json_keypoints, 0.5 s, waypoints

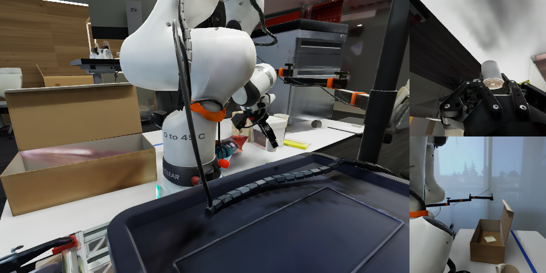R 155 -491 80, -29 -43 -86, 83 -56 0, 43. Camera -372 213 376, 79 -54 -31, -56 -83 0
{"arm": {"points": [190.0, -439.5, 183.3, 129.6, -473.0, 80.3, 181.4, -508.1, 80.4]}}

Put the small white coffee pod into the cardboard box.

{"arm": {"points": [199.9, -415.3, 225.4, 139.5, -451.2, 123.3, 191.6, -485.6, 123.7]}}
